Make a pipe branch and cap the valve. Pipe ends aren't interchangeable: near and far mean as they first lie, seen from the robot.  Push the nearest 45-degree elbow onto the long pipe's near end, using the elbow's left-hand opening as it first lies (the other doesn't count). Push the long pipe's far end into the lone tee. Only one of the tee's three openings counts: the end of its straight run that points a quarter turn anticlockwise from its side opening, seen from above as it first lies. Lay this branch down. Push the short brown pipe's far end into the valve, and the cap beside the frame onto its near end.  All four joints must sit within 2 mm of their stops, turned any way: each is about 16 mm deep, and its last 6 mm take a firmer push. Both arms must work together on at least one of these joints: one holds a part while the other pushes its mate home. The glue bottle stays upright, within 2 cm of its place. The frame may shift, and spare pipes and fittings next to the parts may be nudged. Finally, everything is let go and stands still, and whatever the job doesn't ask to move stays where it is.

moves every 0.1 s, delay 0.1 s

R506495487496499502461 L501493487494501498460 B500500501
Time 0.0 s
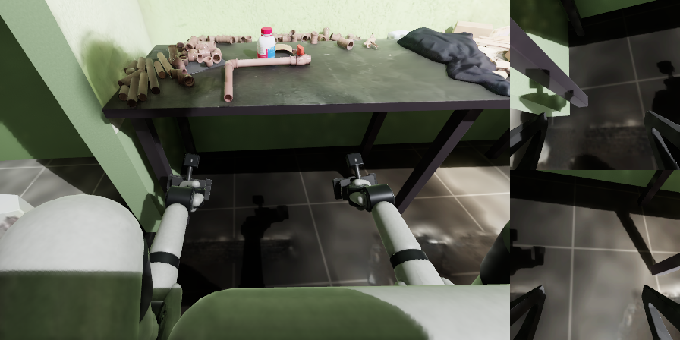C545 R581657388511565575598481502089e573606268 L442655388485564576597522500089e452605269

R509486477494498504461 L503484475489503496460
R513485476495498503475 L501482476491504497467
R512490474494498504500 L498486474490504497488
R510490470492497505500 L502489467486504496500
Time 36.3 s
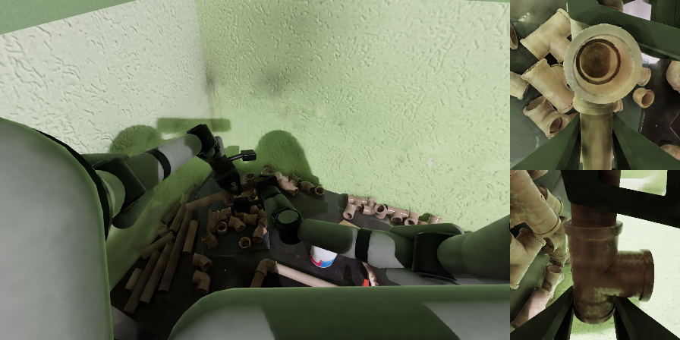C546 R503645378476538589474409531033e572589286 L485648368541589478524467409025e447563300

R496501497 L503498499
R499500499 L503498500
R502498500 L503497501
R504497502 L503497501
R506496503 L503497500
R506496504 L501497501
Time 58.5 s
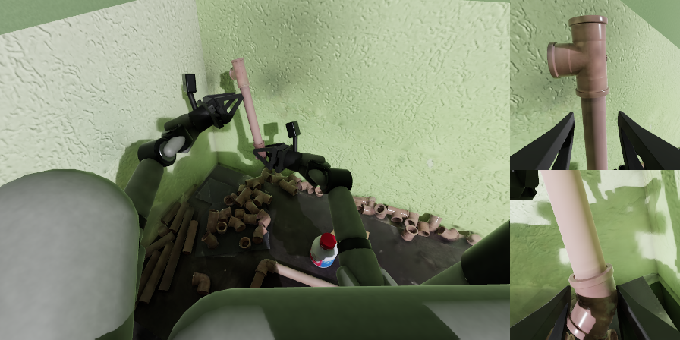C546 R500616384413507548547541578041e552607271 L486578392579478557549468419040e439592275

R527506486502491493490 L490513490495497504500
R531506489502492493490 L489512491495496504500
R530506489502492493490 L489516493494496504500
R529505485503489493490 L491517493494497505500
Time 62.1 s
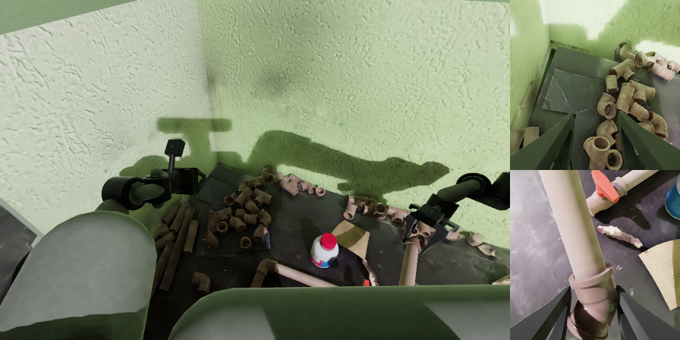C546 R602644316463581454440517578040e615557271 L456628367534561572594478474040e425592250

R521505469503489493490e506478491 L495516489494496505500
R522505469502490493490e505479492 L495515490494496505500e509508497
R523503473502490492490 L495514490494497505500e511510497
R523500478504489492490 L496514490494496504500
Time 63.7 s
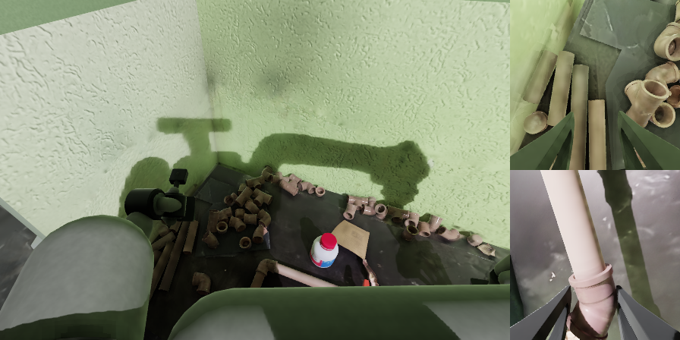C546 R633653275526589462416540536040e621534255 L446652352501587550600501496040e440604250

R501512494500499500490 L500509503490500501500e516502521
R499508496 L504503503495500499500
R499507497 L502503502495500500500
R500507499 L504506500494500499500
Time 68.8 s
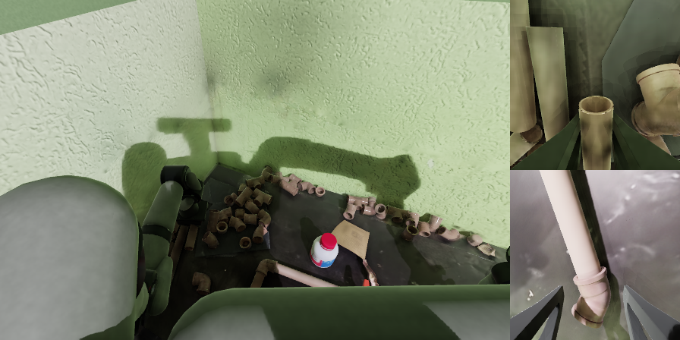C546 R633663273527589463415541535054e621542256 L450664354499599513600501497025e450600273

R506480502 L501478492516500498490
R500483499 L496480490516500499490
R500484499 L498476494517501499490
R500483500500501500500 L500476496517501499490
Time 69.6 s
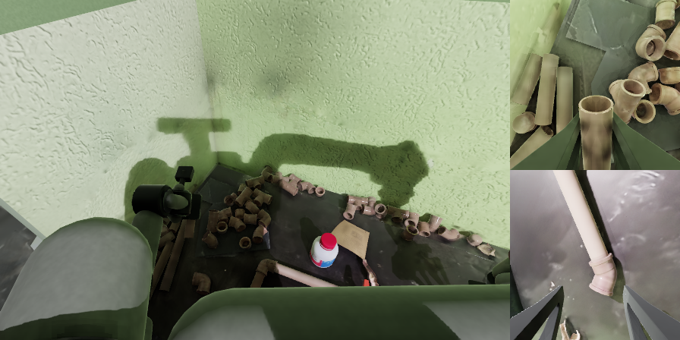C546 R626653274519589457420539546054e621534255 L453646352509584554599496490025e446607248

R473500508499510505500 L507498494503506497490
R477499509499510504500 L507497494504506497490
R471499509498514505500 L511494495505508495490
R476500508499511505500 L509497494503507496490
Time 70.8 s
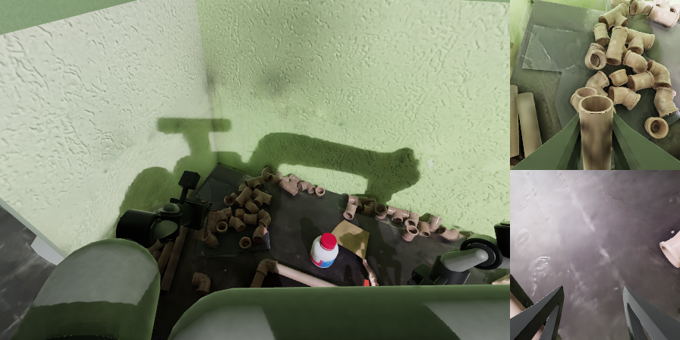C546 R593655281476584452446530579054e620541257 L463642349536568564592487463025e436602235

R473500508499510505500 L509496494503506497490
R471500507499510505500 L510497493503506496490
R467500508498514506500 L513494494505509495490e487489493
R473500507499511506500 L509497494504507496490e487488495
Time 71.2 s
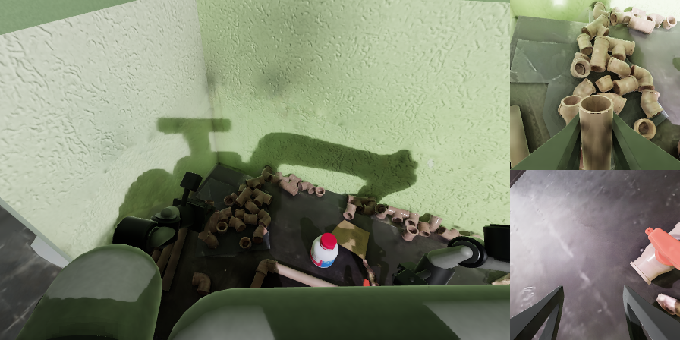C546 R581655284462581455459529586054e620543258 L468640347546561565587485453025e434600232

R471501506499511506500 L509498494503507497490
R467501507498515506500 L512498492504508496490
R471500505498511505500 L509498493503507496490
R472501505498511505500 L507499493503507497490
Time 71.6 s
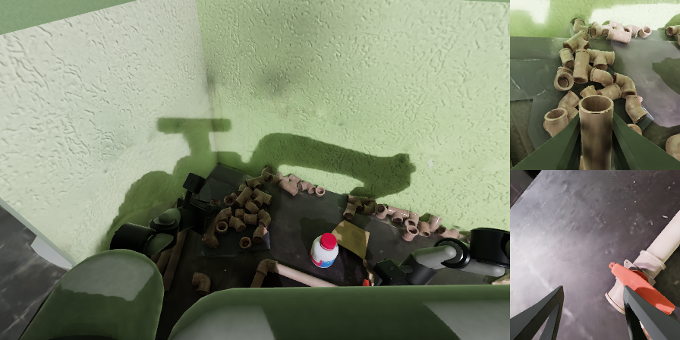C546 R569655286449576460471529591054e620546259 L472638346555554564581484444025e431598230

R468501508498514506500 L509496495504508496490
R472500505499511506500 L508498495503506497490
R471500505499511506500 L508499494503506497490
R468501508498515505500 L511498493504509496490e492491499
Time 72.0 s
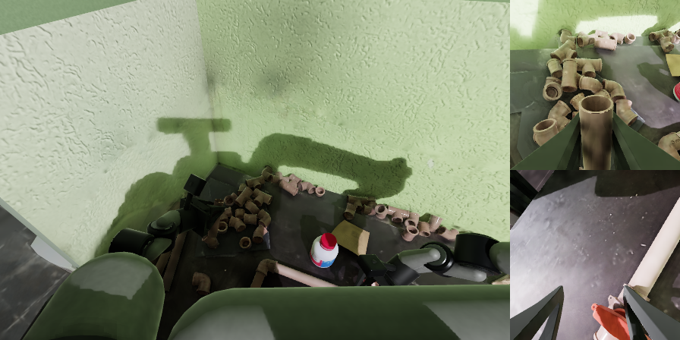C546 R560655289439572467483529594054e619549259 L474636345561547563577484438025e430597229

R472500505498511505500 L508499494503507497490e491491501
R470500504498511506500 L509499493503507497490
R469501509498515505500 L512495493505509495490
R474501505499511504500 L510498494503507496490
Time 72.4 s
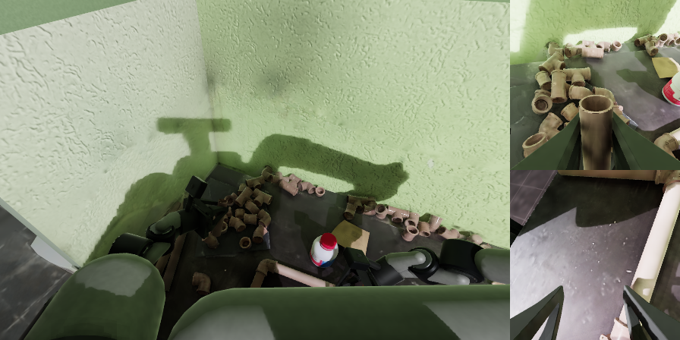C546 R547656292428566479501532595054e618554259 L479634344571538559568485428025e429596229

R470500504499510506500 L509499494503506497490
R469501508498514506500 L512496493505508496490
R473501505498512505500 L509497494503507497490
R472500504498511505500 L508497495503507497490
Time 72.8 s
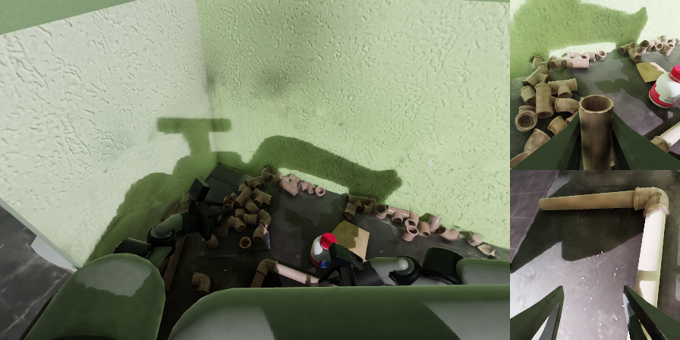C546 R537656294421560488512534593054e617559259 L482633342577532556562486423025e429596229

R469501508498515505500 L512494495505508495490
R473500506498511505500e495520494 L509496496504506496490
R471500504498511506500e494522492 L509495497504507496490e498498506
R469501508498515506500 L511493496506508496490e498498508
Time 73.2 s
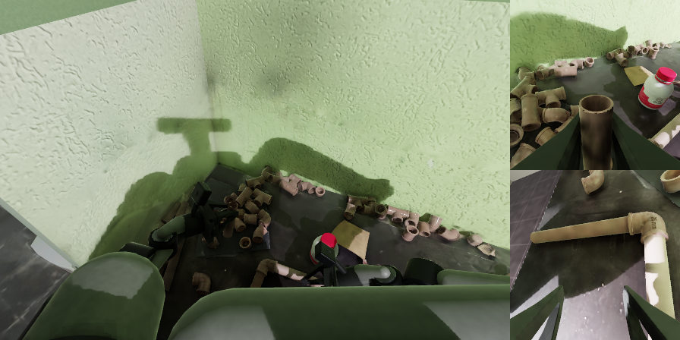C546 R526656296416554500524538589054e615566258 L486632340583525550554488417025e429597230

R474500506498512504500 L509494497504507497490
R473500505498511505500 L508495496504507497490
R469500510498515505500 L510494496506508496490
R472500506498512505500 L509495496504506496490
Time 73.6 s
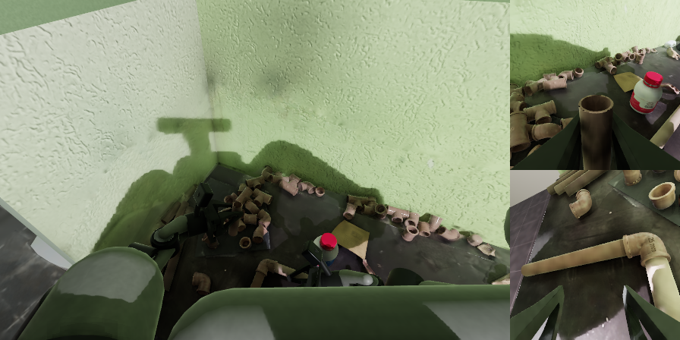C546 R512656299414548516539543581054e611576255 L490630338589516542544492411025e429597232

R472499506498511506500 L509494497504506496490
R471501509498515505500 L511492496506508496490
R475500507498512505500 L509494497504507497490
R473499507498512506500 L508496497504507496490
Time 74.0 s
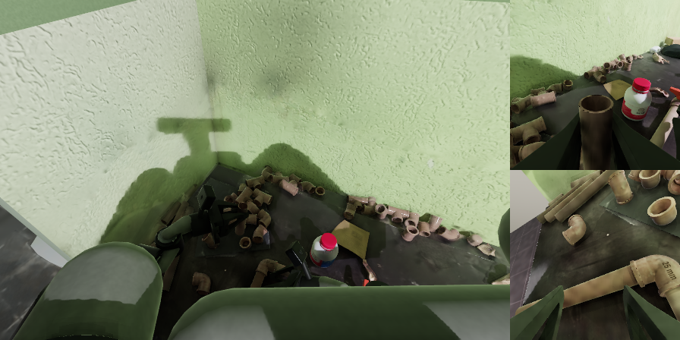C546 R502657301414543526547549574054e606585253 L493629337593510536537495407025e431599234

R472502511498515505500 L510496496506508496490
R477500506499511504500 L508497497504505497490
R483499504499507504500 L504507499503504498490
R491504506500507502500 L503517498502504498490
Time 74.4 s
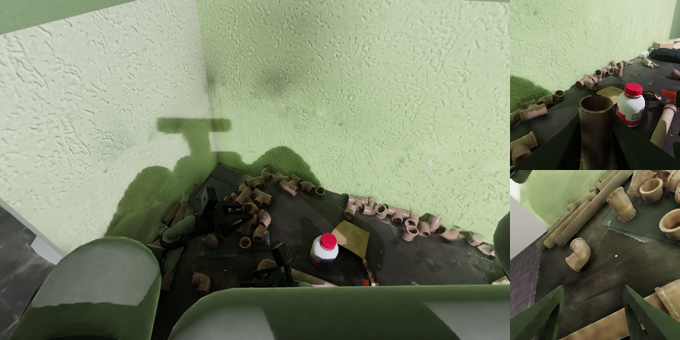C546 R492657303416538538553554565054e598594249 L496629336596504529529500404025e434601237

R493503505500506501500 L503514498501503498490
R497501502 L502508499
R501502503 L499508501
R502503503 L500510500
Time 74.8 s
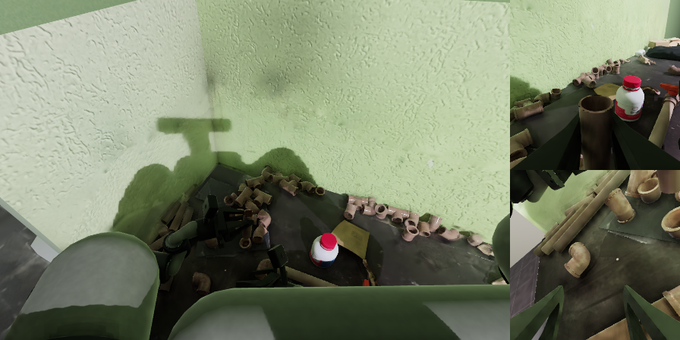C546 R490658304417537541555556562054e596596248 L496635336596502527527501404025e437603239

R502502503 L501509498
R502501503 L501506499
R501501503 L500505500
R501501503 L501505500
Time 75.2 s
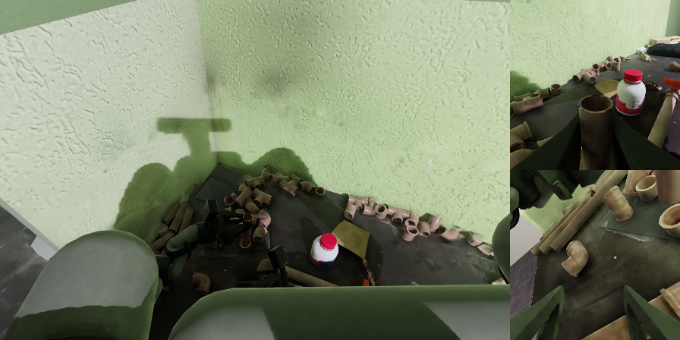C546 R490659304417537542556556562054e595596248 L496639336596502527527501404025e439604240

R501501503 L501506499
R502501502 L501504499
R501500502
R501500502 L502499499
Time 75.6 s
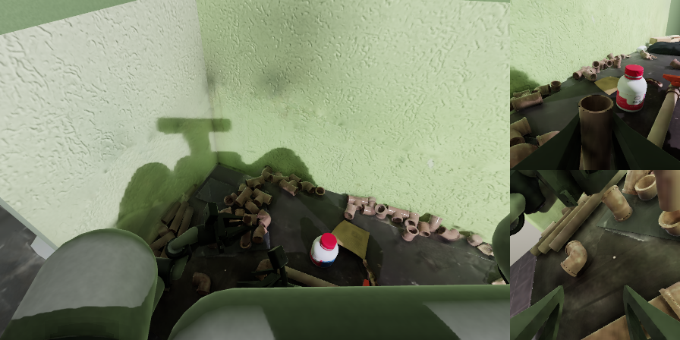C546 R490659304417537542556555562054e595597248 L496642336596502527527500404025e440605241

R501500502 L501498499
R501500502 L501499499
L501498499
L501498499
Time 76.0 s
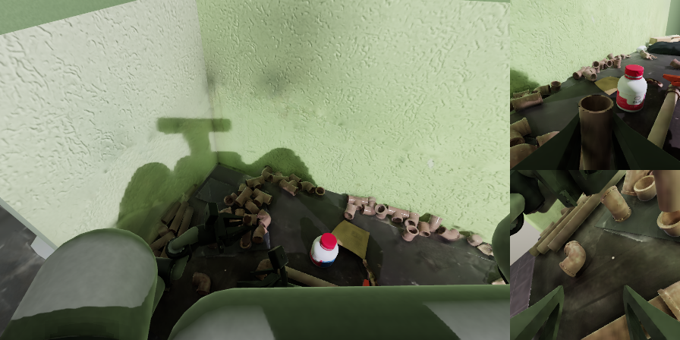C546 R490660304417537542556555562054e595597248 L496642336596502527527501404025e440605241

L501498499
hold
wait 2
L497502500
L495506501
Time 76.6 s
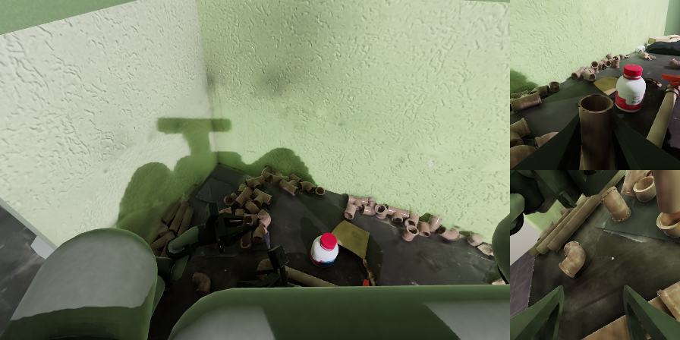C546 R490660304417537542556555562054e595597248 L496642335596502526526501404025e440605242

L493508502
L494506503
L496506502
L498507501
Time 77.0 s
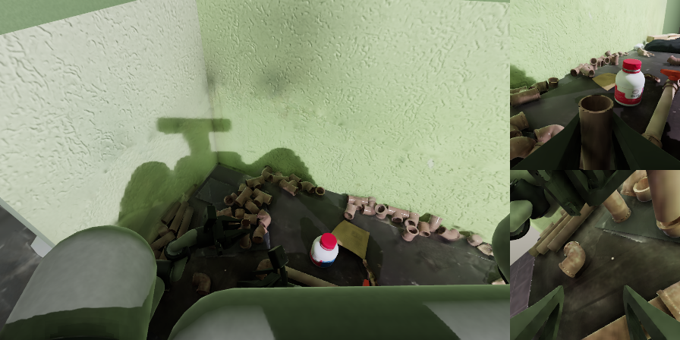C546 R490660304417537542556555562054e595597248 L494646335597502526526500403025e442605243

L502505502
L505503503
L505500504
L503501502
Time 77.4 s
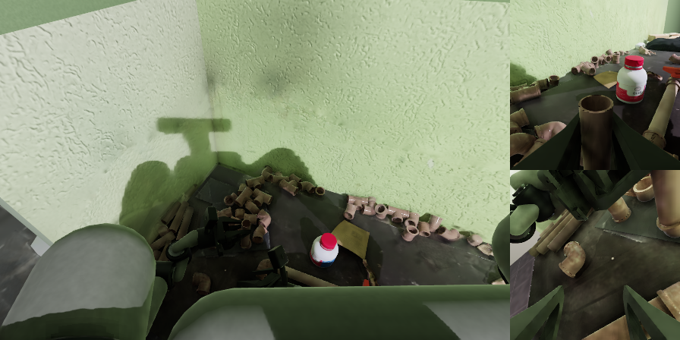C546 R490660304417537542556555562054e595597248 L495647336597502526526501403025e443606245

L501503500
L500505500
L501504501
L501502501
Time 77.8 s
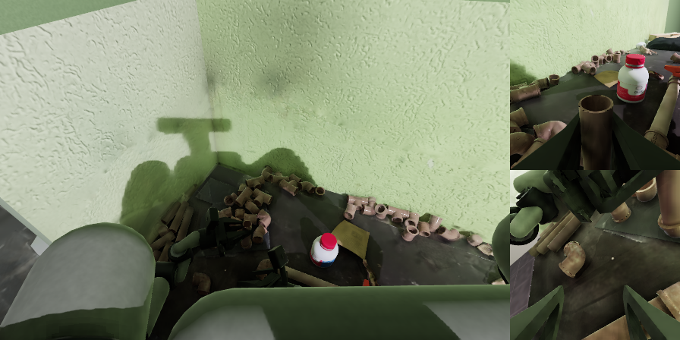C546 R490660304417537542556555562054e595597248 L495649336596502526526501404025e444606245

hold
hold
hold
L499503500
L498507500
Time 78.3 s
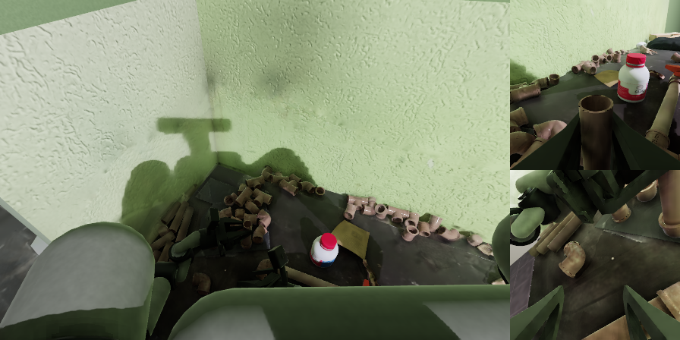C546 R490660304417537542556555562054e595597248 L495649336596501526526501404025e445607246

L498508501
L497509500
L497508499
L498505498
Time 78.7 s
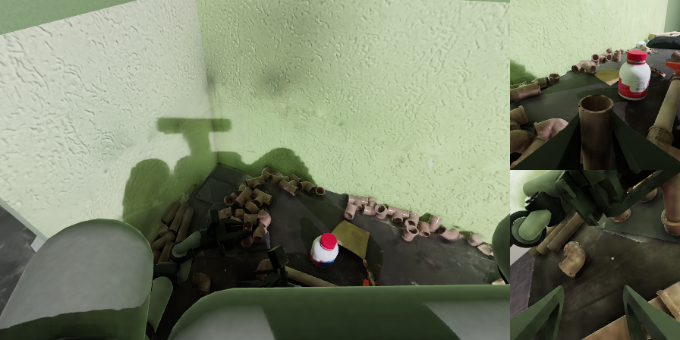C546 R490660304417537542556555562054e595597248 L496651337597500526526502403025e446607248

L498504499
L498504499
L498504498
L499498497
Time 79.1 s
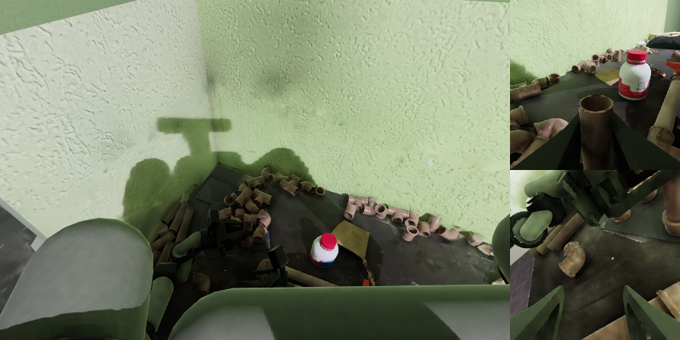C546 R490660304417537542556555562054e595597248 L496651337597500526526502403025e446607248

L500493495
L501494495
L500496499
L500496501
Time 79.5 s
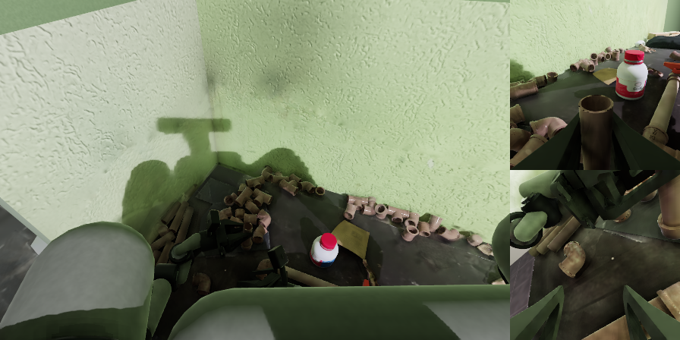C546 R490660304417537542556555562054e595597248 L496651336597502526526501403025e445607246

L500495502
L500495502
L500495502
L499496501
L499497500
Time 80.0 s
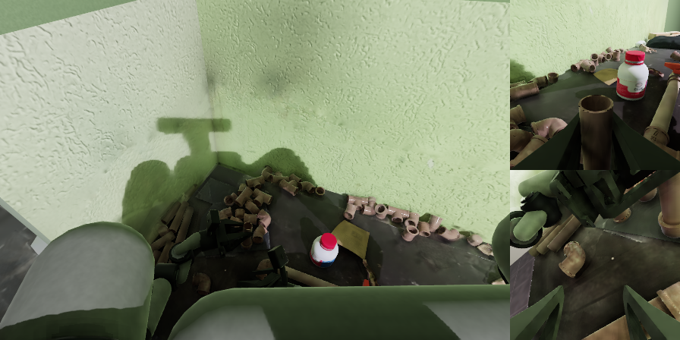C546 R490660304417537542556555562054e595597248 L496650336597502526526501403025e445607246

L500498500
hold
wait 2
R500488500 L500477500
R500477500 L500456500
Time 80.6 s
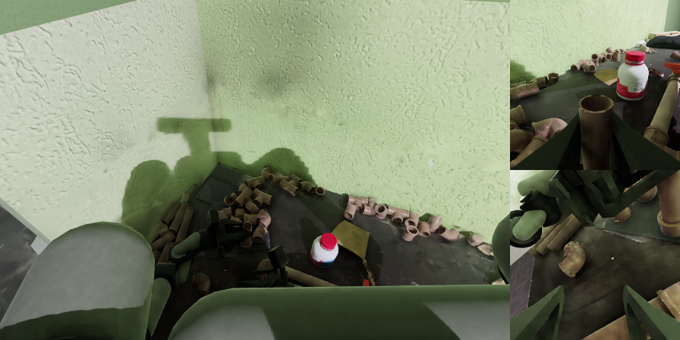C546 R490659305418537543557555562054e596596248 L496647336596501527527500404025e443606244

R503469504501498501500 L499449500499501499490
R506471507501496502500 L497455501497500498490
R510469518504493504500 L497463502494501494490
R510464524506490507500 L498467503492502491490
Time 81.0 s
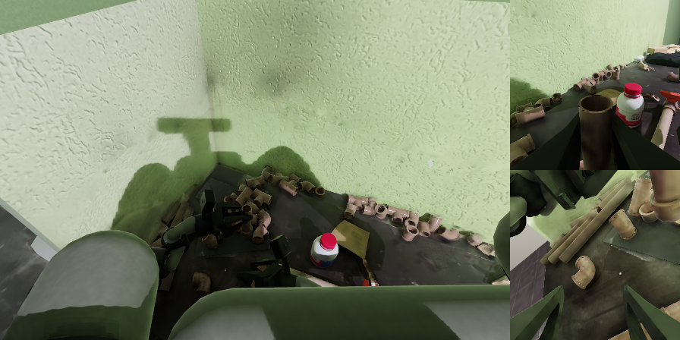C546 R491646307414532540551556566054e600592251 L496627337596496526526495404025e435602240

R515461532508489508500 L497469507490502489490
R515459534508489509500 L498467508491502487490
R515459534508488510500 L498467509491502487490
R514459534509488510500 L498467509491502487490
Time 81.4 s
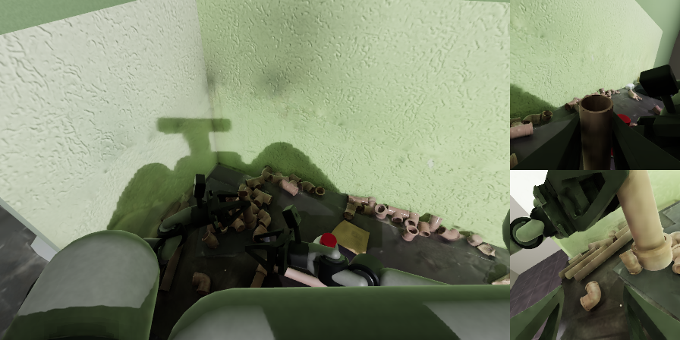C546 R495630320405515528531554578054e604585258 L495616340595482527522474406025e433600240

R515460535509489510500e502491515 L498466509491502487490
R514460534508489510500e499494515 L497466510491502487490
R511459532508488511500 L497466510491502487490
R510458532508487511500 L497467511491501487490
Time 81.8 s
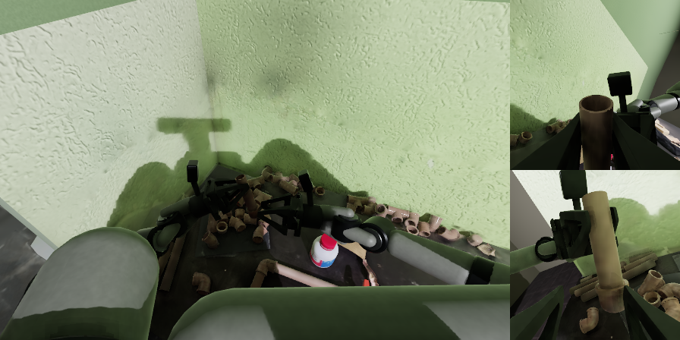C546 R502615334401497513510547588054e605583264 L494604343590467529513457411025e432599242

R506473521505493506500 L499479507495501493490
R500487507501498502500 L499491503
R497497497 L499496502
R497499497 L499496501
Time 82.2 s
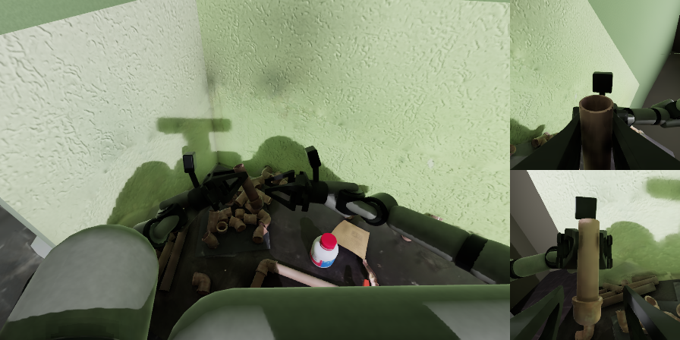C546 R504609340401492507503543590054e603582269 L494600345588463529509452413025e432599243

R498499498 L499496501
R498499498 L499496501
R499499498 L500497501
R499498499 L500497501
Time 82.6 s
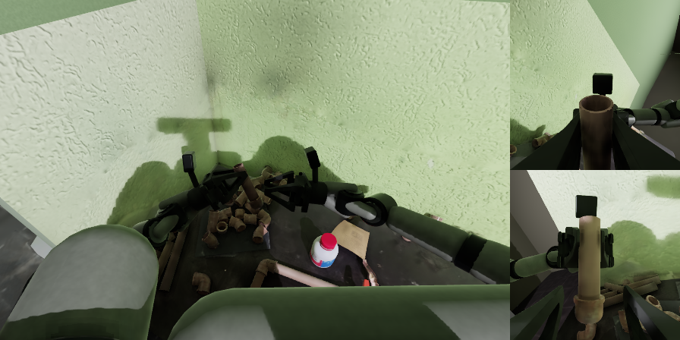C546 R504609340401492507503543590054e603582269 L493599345588463530509452413025e432599243

R499498499 L500498501
hold
hold
hold
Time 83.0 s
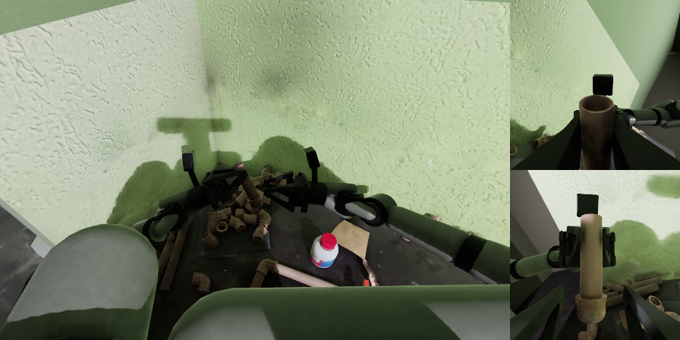C546 R504609340401492507502544590054e603583269 L493599345588463529509452413025e432599243

hold
R491498500
R483498499
R480497499
R484497500
R490497501
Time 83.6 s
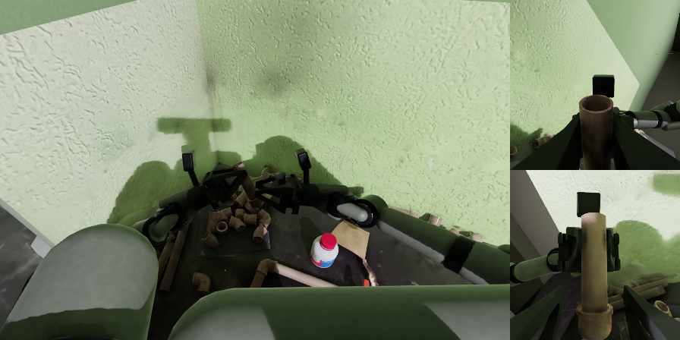C546 R497609339401491507502545589054e601584270 L493599345588463529509452413025e432599244

R492498502
R493498502
R492497502
R492498502
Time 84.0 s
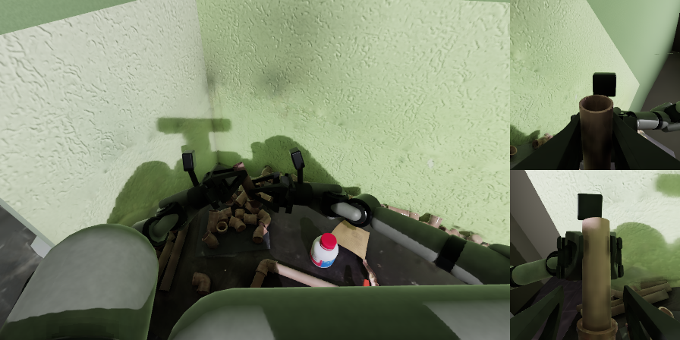C546 R494608339401491507502545589054e599586271 L493599345588463529509452413025e432599244

R492498503
R493498503
R497500502501501500460
R499500502501501500460
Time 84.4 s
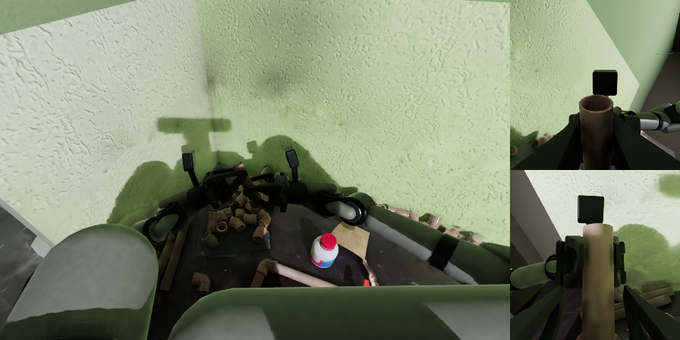C546 R491607339401490506501544590040e597586271 L493599345588463529509452413025e432599244

R500501502500501499461
R500499500501499499476
R500499499501499500476
R500500499500500500476
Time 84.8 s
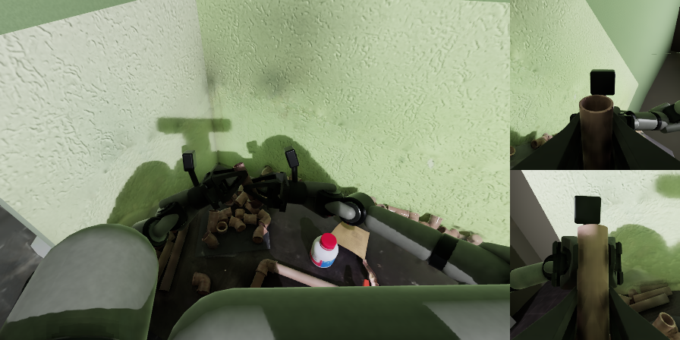C546 R492607340401491508503545589025e597587271 L494599345588463529508452412025e432599244

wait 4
L500499500500499500526
L500499500500500500526
L499499500500500500523
R501498502 L500498498501501500505
R501498502 L500498498
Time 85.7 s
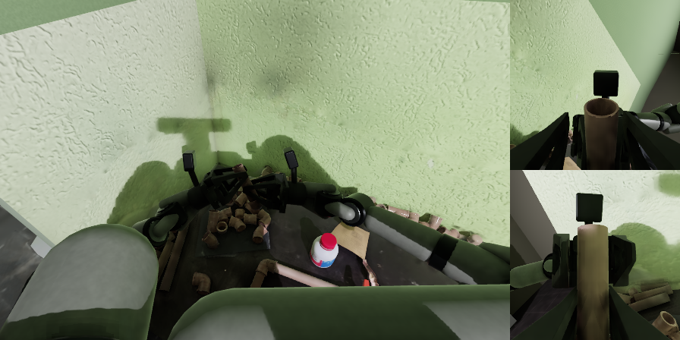C546 R491608339401491507502544590025e597587271 L494599345588464530510452413049e432599243

R500497501 L500497499
R500498501
R501499501 L487505495500500500506
R502500499500500499490 L474511490500500500506
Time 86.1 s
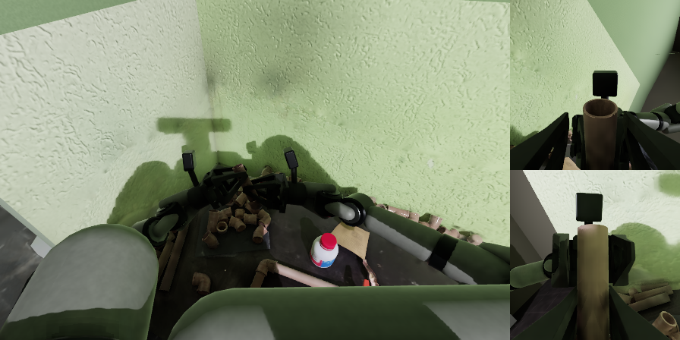C546 R491608339401491507502544590025e598586271 L492598345588463528509454412052e431598243

R503500498 L469517489
R515506492500501495490 L487522487500503506500
R526511485499502492490 L503521486503506510500
R523512489499502493490 L506514491503505508500
